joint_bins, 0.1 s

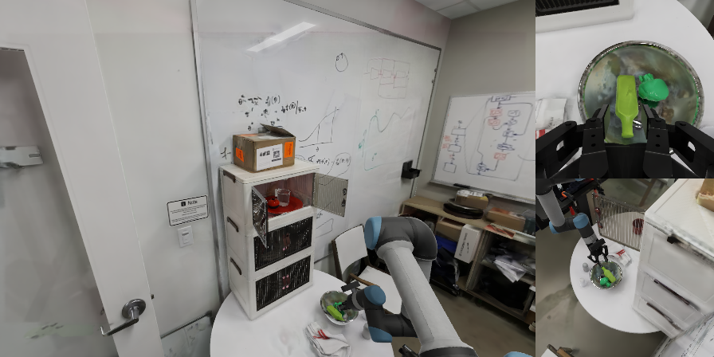R joints -212 -20 118 -220 -76 -20, 578 -135 135, 57 -8 -82, -14 -99 0, 36. Camera 33 616 1107, 83 -47 -31, -50 -87 -1

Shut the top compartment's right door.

128 128 128 128 128 128 108
